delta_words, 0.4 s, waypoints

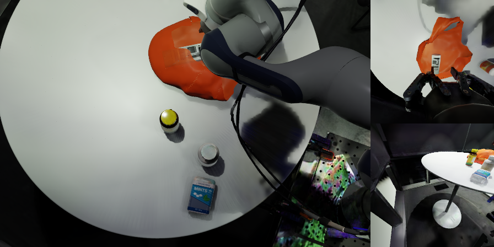R 47 1350 457, -17 99 -3, 22 1 -98, 57. Camera 1494, 0 98 18, 100 0 0

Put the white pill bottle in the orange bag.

R right 10 up 2 near 100 tipaway 1 ccw 4 tipright 4 open 3
